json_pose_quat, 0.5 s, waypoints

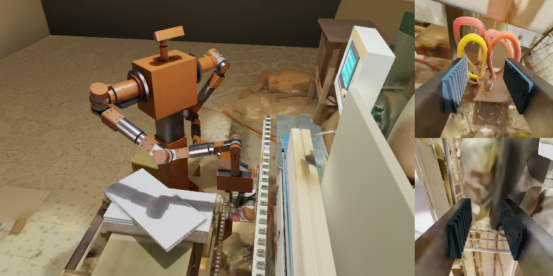R 557 -42 147, 4 3 -100, 80 60 5, 29. L 401 204 101, 78 47 -42, 60 -77 24, 37. Camera 1233 -819 1195, -62 55 -56, 67 75 0
{"right": {"position": [0.557, -0.042, 0.147], "rotation": [0.012, 0.445, 0.895, 0.021], "gripper": 0.029}, "left": {"position": [0.401, 0.204, 0.101], "rotation": [0.074, -0.773, -0.335, -0.533], "gripper": 0.037}}

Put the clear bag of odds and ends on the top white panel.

{"right": {"position": [0.555, -0.041, 0.114], "rotation": [0.011, 0.444, 0.896, 0.020], "gripper": 0.028}, "left": {"position": [0.401, 0.202, 0.103], "rotation": [0.071, -0.773, -0.334, -0.535]}}
